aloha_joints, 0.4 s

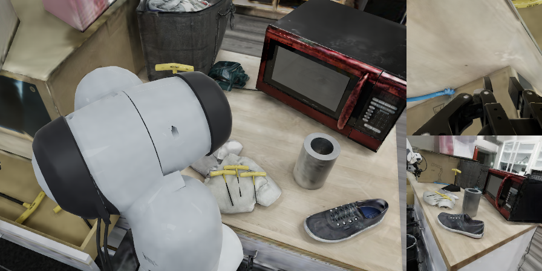R joints 64 -2 -13 -162 -9 199 10, 304 417 96, 35 51 -79, -77 63 7, 27. Camera -151 -93 854, 62 22 -76, 33 -94 -1
[1.108, -0.036, -0.223, -2.825, -0.161, 3.467, 0.179, 0.31]

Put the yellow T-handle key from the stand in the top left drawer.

[0.977, -0.103, -0.131, -2.831, 0.097, 3.436, -0.037, 0.31]
